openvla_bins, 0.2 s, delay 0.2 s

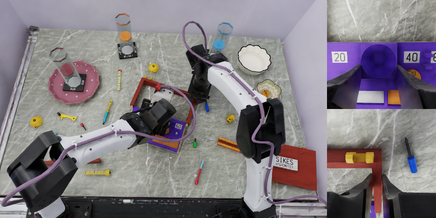R 121 -33 909, 1 24 97, 95 30 -8, 13. L -34 44 857, 13 -25 96, 94 33 -5, 52. Camera 851, 5 -40 -92

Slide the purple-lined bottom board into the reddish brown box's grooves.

130 128 128 128 128 128 0 128 129 128 127 127 128 105
